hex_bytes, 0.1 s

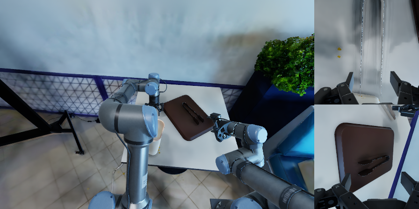R 336 760 499, -34 70 63, -34 -71 61, 87. L -14 891 665, 1 93 -37, 100 0 2, 66. Camera 1702, 1 76 65, 100 -1 0

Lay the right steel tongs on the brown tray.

8008008008008008000018007FD87B8008008003F9
